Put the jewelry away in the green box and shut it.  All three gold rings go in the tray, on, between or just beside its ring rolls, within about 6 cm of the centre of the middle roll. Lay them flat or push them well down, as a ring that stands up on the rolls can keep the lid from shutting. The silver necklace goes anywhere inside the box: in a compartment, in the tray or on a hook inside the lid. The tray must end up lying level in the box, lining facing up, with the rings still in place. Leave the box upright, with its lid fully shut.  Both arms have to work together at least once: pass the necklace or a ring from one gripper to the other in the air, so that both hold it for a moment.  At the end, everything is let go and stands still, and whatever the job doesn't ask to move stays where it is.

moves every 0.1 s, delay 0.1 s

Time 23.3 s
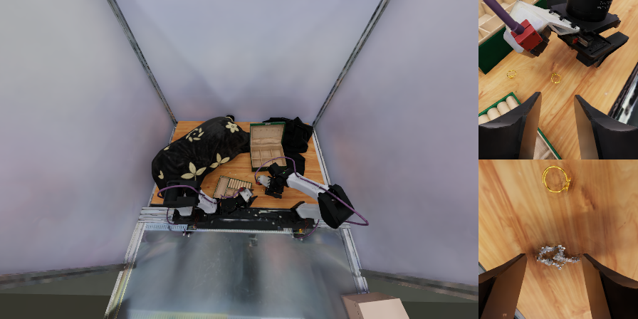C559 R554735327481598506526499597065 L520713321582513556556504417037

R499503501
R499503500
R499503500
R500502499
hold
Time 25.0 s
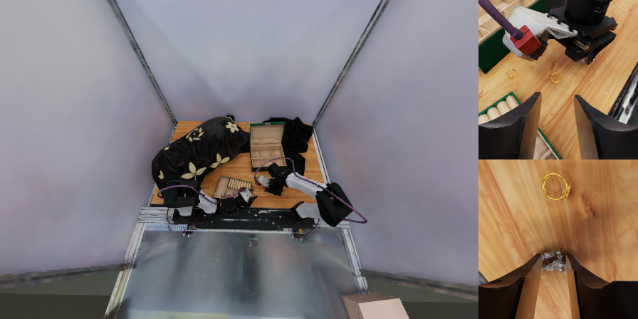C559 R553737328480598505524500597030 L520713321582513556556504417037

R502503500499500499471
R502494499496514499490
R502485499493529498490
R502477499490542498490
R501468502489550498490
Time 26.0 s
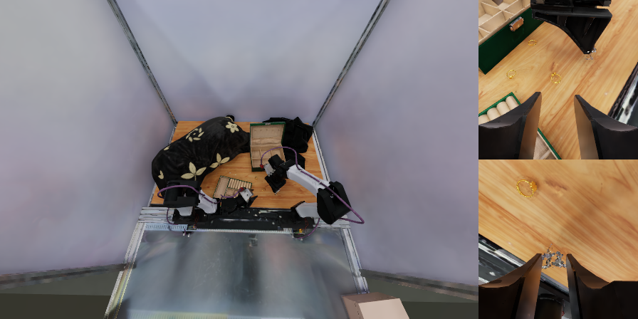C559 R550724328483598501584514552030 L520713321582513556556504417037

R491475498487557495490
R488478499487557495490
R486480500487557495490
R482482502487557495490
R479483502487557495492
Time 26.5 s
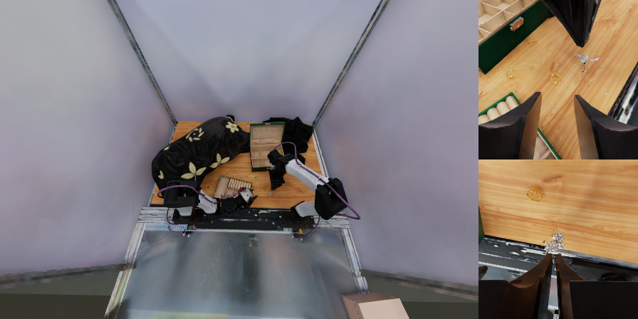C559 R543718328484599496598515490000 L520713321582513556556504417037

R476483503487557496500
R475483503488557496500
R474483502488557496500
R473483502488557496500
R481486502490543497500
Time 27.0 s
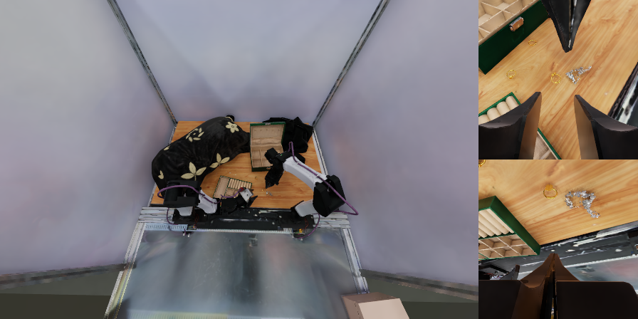C559 R534715330484598493577508437000 L520713321582513556556504417037

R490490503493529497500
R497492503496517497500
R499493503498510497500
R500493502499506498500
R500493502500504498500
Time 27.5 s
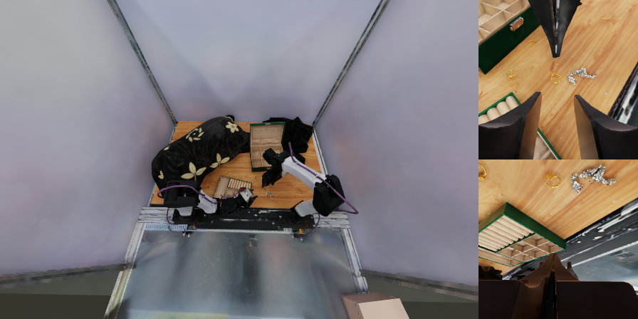C559 R530713331483598491556502417000 L520713321582513556556504417037

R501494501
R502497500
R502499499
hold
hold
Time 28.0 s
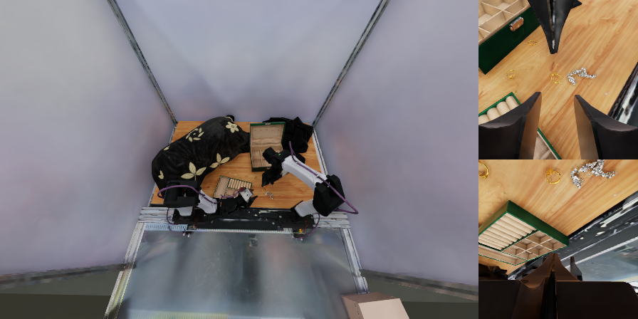C559 R530711331483598490553501415000 L520713321582513556556504417037

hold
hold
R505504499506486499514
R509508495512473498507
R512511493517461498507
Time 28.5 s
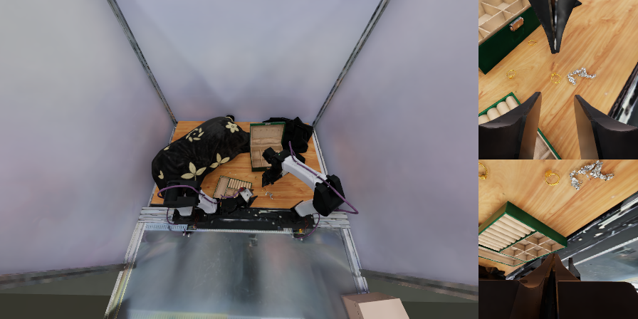C559 R531712331485599492560502420009 L520713321582513556556504417037

R514514491520455498500
R516516492521453497500
R516517494521452497500
R516517496522452497507
R515517497522452497507
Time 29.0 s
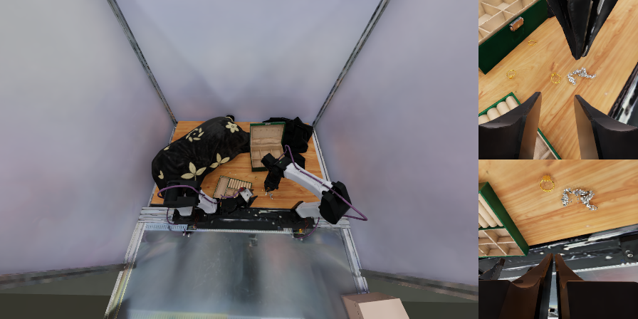C559 R536716324489599505592512463007 L520713321582513556556504417037

R515517498523451497509
R513517499523451497500
R513517500523451497506
R512517500523451497500
R511516501523451497506
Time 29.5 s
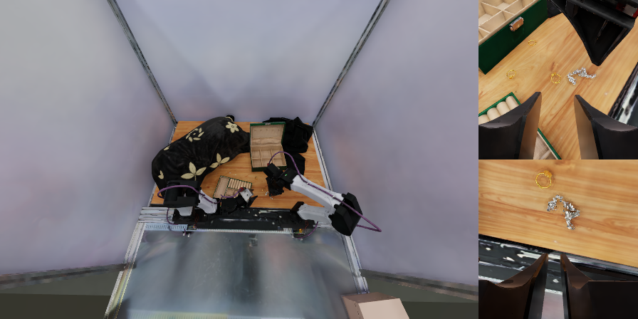C559 R543721319484597521597511522018 L520713321582513556556504417037

R510516501523451497500
R506512504518465498500
R501508507512478499500
R498505509508489499500
R497506508505494500500
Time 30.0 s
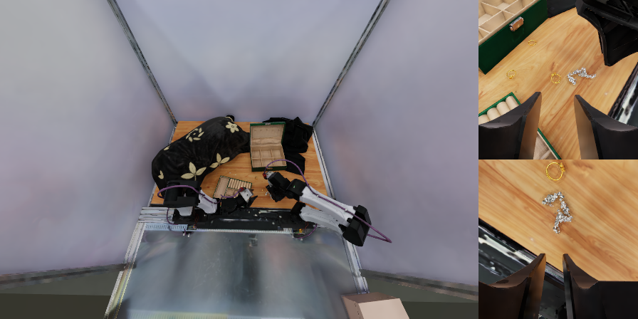C559 R547723317476593529581503558022 L520713321582513556556504417037

R497506506504496500500
R497506506503497501500
R497505505502498501500
R497503504
R497501502
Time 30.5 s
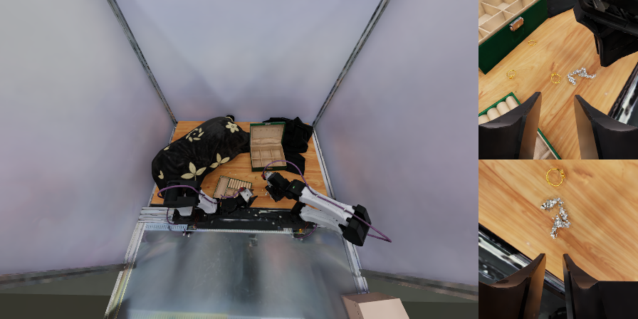C559 R546725319475592531578500562022 L520713321582513556556504417037

hold
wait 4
R501501498
R501501498
R501501498
hold
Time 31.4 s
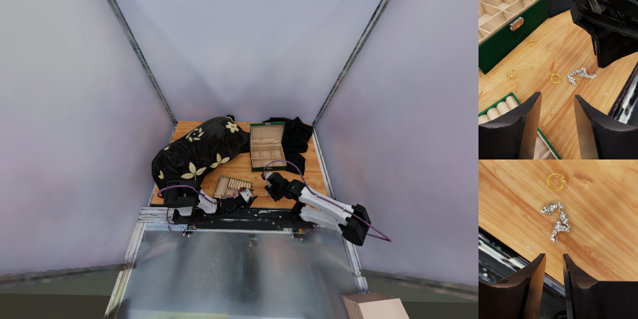C559 R546725319475591532578500563022 L520713321582513556556504417037

hold
R500509500
R499516500
R498518501
R495516504
R493511506
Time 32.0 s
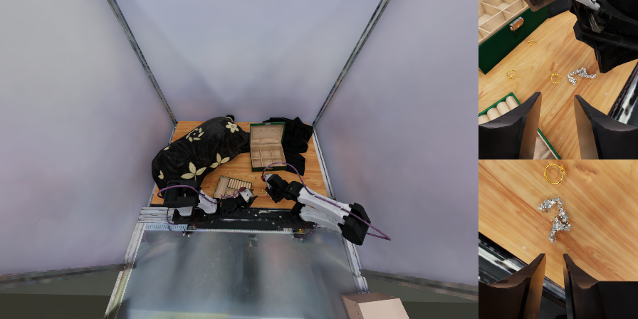C559 R547731318477593529578499563022 L520713321582513556556504417037

R492509507502500503500
R493507506502500503500
R493506506502500503500
R494506505502500502500
R495507505
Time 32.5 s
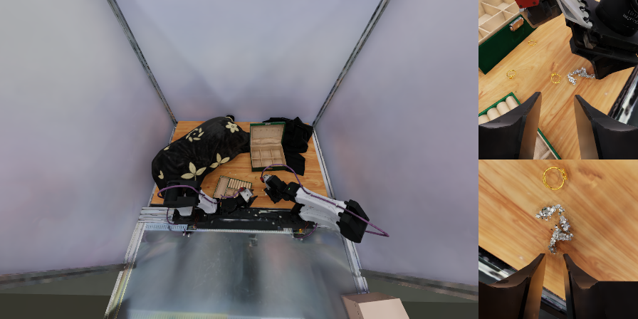C559 R547735318477593529578499563022 L520713321582513556556504417037

R495505504
R495502504
R495499504502500503500
R497499504
R498499503
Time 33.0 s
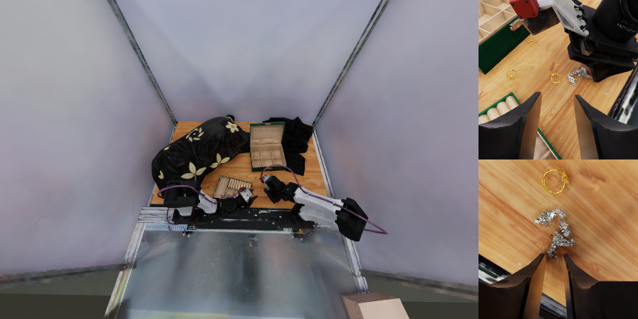C559 R546737319477593530578499563022 L520713321582513556556504417037

R497499502
R498499502
R498500502
hold
hold
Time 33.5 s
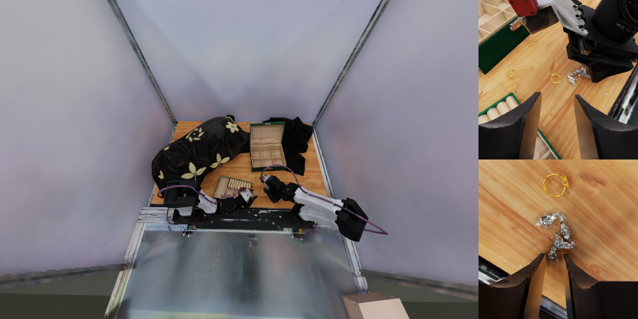C559 R546737319476592530578500562022 L520713321582513556556504417037

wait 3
R501502499
R501504499
R501505500500499499495
R501505499499499499495
R502505499499499499479
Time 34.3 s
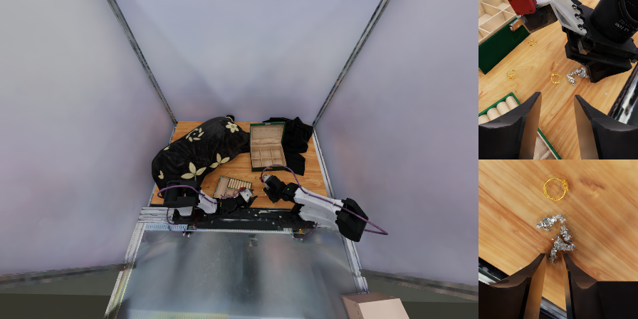C559 R545736320475591531578500562020 L520713321582513556556504417037

R502505498499499499482
R502504497499499499490
R502505496
R502505496
R502504496
R502497497
R502490497
R503483497
R503478496498500498500
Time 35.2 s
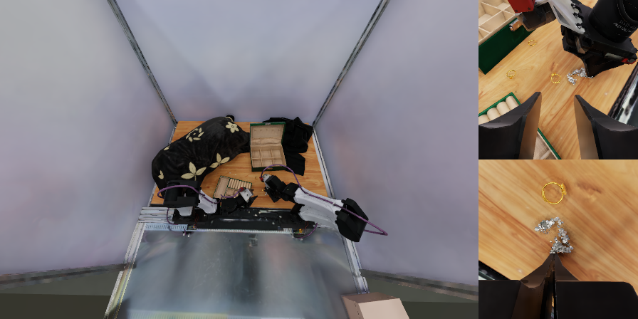C559 R545736320475591532578500562000 L520713321582513556556504417037

R501478498
R497480502
R497485502
R498488502
R497487504
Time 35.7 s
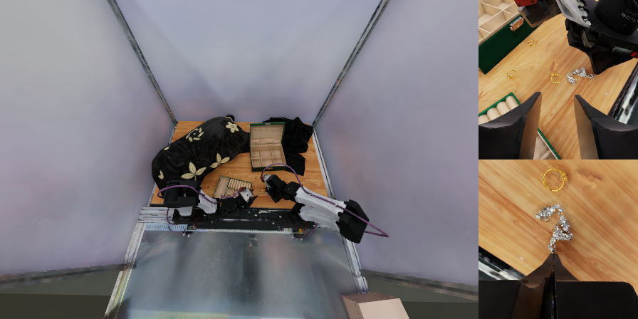C559 R547734318477593529578500563000 L520713321582513556556504417037

R496487505
R495488505
R497492503
R500497501
hold
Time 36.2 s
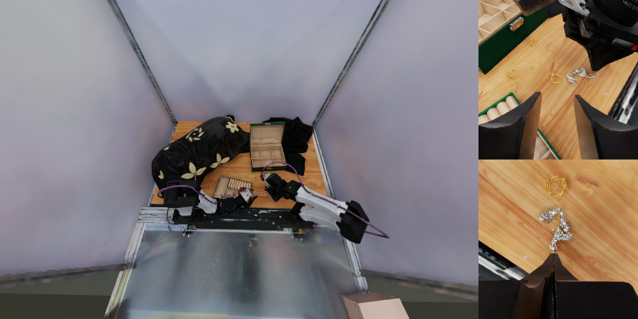C559 R545731320475592530578501562000 L520713321582513556556504417037

hold
hold
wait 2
R499504502501500500520
R498508502501499500520
R497511503501499500518
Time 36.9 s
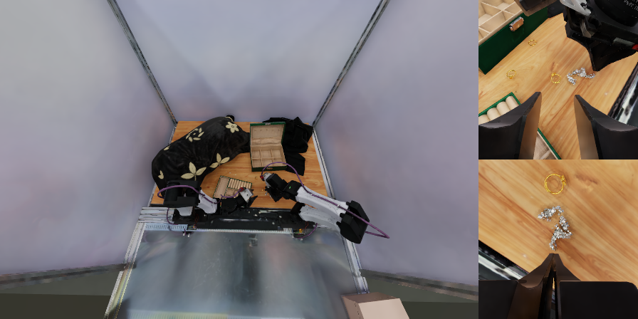C559 R546731319476592530578500562010 L520713321582513556556504417037

R497513503
R499516502
R501518500
R502519498
R502516498
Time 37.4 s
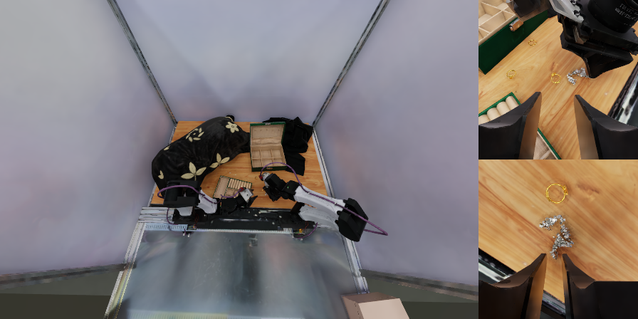C559 R544733321475592531578500562020 L520713321582513556556504417037

R502512499
R503511498
R504511498
R504511497
R504511497
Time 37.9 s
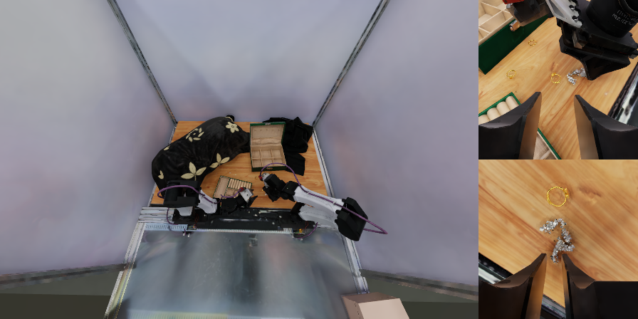C559 R544734321474591532578500563020 L520713321582513556556504417037

R504509497
R502505499
hold
hold
hold
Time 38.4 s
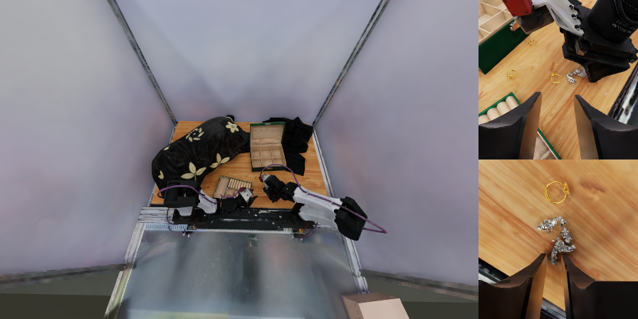C559 R545736320475592531578500563020 L520713321582513556556504417037

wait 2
R501502499
R501504499
R501505499
R502506499
R502506499500500500480
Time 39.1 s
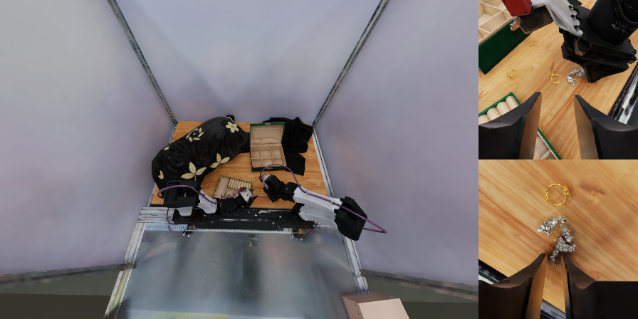C559 R544736321475591532578500563020 L520713321582513556556504417037

R502506498500500500480
R502506496499499499488
R502504493497499499500
R503503493497499499500
R503502494497499500500
R503500494497499499500
R503496493497499499500
R502493493497498499500
R503489493497499499500
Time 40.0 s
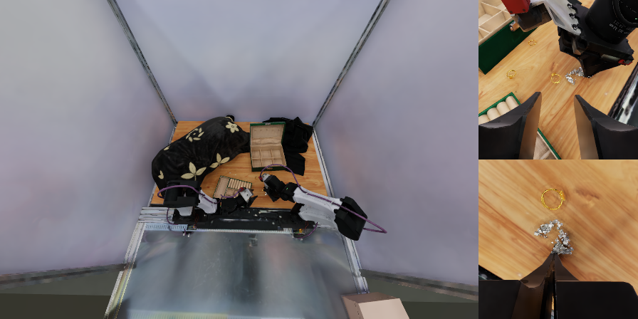C559 R545736322475591533578498562000 L520713321582513556556504417037

R501489495497499500500
R499489497
R496489499
R494489500
R494489500500498503500
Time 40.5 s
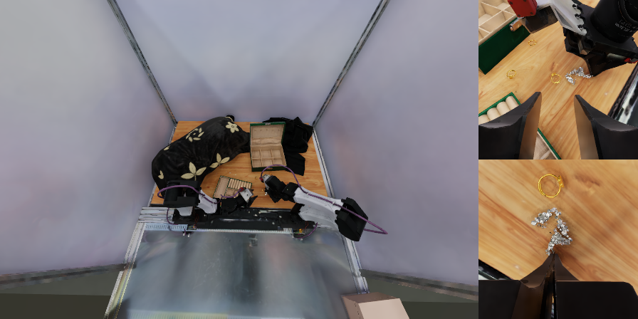C559 R546737320478592531578498562000 L520713321582513556556504417037

R494489501500499503500
R494490501
R495493500
R498498499
hold
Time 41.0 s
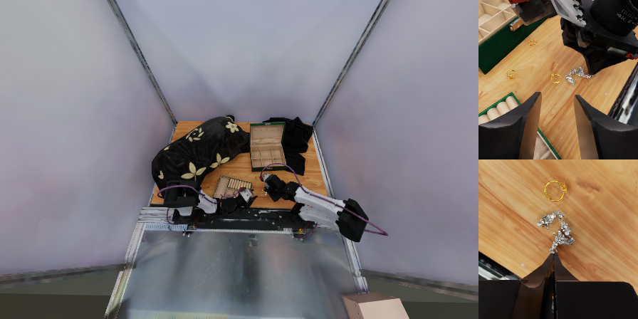C559 R545734320475592531578500563000 L520713321582513556556504417037

hold
hold
hold
R499499506496492495517
R497497511493485491517
R496495516490478488533
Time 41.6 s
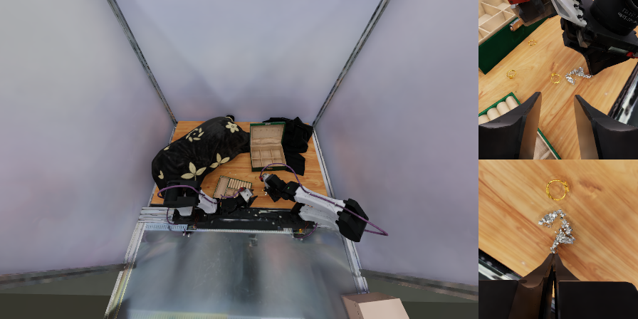C559 R544732322475593529575500566015 L520713321582513556556504417037

R497498515488474486520
R500505507490477489516
R501508503494482493500
R503512498496489496500
R504514497497494497500
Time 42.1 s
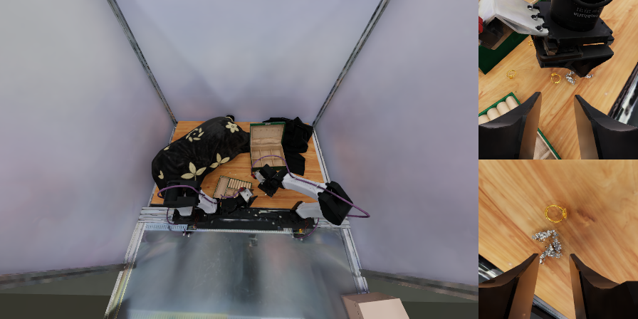C559 R544733326484598513558499581037 L520713321582513556556504417037

R503511498498497499500
R502509499
R503508498
R503508497
R504508496
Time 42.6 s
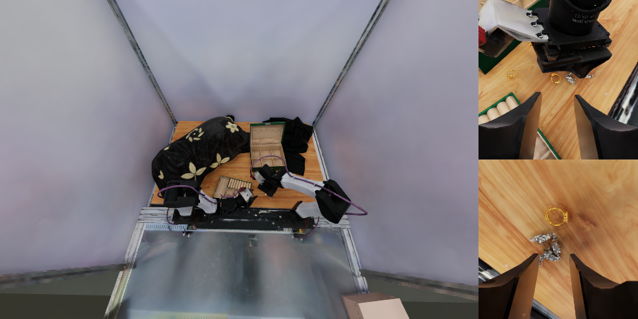C559 R543734327483598513556499583037 L520713321582513556556504417037

R504508496
R504508496
R504506496
R502503498
hold
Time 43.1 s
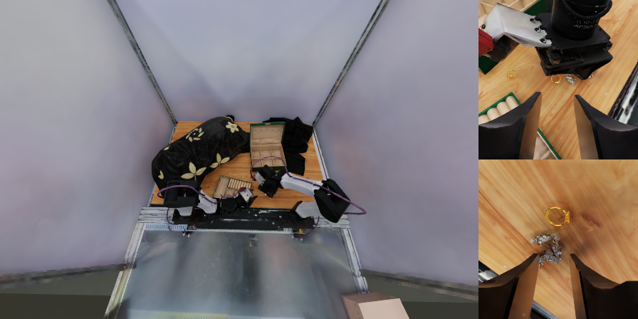C559 R544736326484598511556500583037 L520713321582513556556504417037

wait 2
R500503499
R500506499
R500505500
R500504500500500499496
R500504500
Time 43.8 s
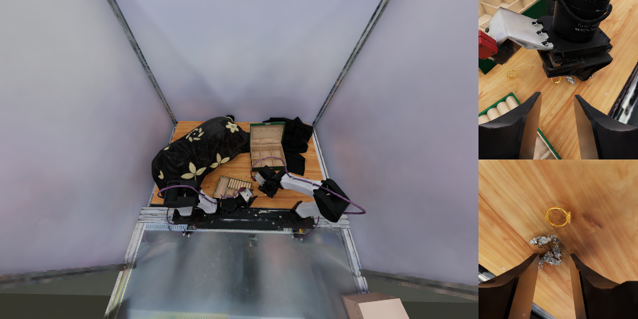C559 R545737326484598511556500583037 L520713321582513556556504417037

R500504501500500500495
R500504500500500499494
R500504500500500499495
R500504500500500499494
R501504499500500499494
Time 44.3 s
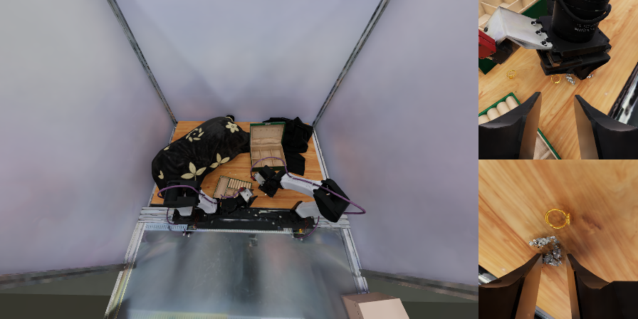C559 R544737326483598511556500583029 L520713321582513556556504417037

R501504499500500499495
R501504499500500499494
R501504499499500499494
R502504499499500499494
R502504498499500499494
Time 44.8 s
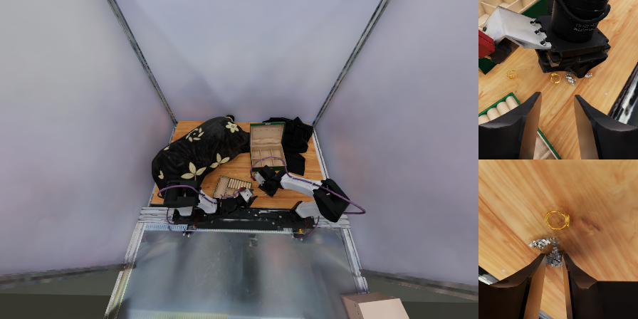C559 R544737326483598512556500583021 L520713321582513556556504417037

R502504498499500499494
R502504497499500499494
R502504497499500499495
R502504498499500499495
R502504498499500499507
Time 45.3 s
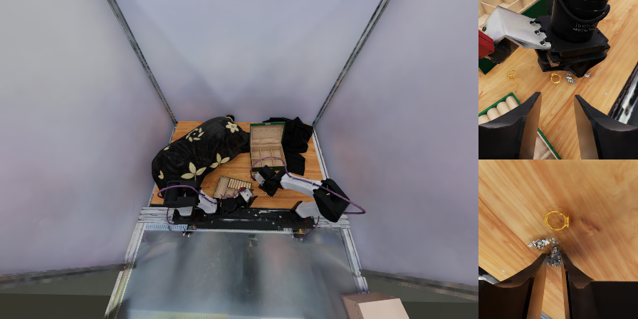C559 R544737326483598512556500583018 L520713321582513556556504417037

R502504497
R502504497
R502504498
R502504498
R502504498
R502504497
R502504498
R502504498
R502504498
R502504497
R502504497
R502504498
R502502498
R502500498
R502498498
R502495498
R502493498
R502491498
R502489499
R502487499
R501485500
R500483502
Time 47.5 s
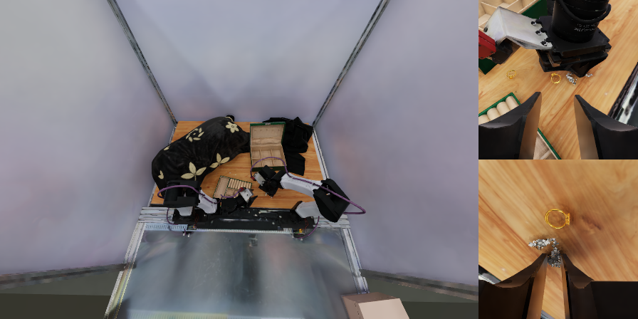C559 R545737325485598510556500583018 L520713321582513556556504417037

R498481504
R495479506
R495480507503500502500
R495482506503500502500
R495484506
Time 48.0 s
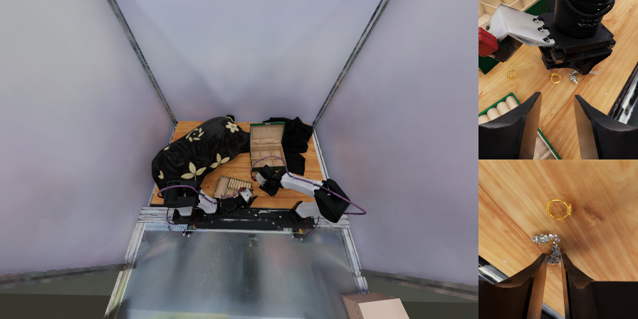C559 R546735325486599509556501583018 L520713321582513556556504417037

R495485506
R495485506503500502500
R495485507503500502500
R495487506503500502500
R498492503
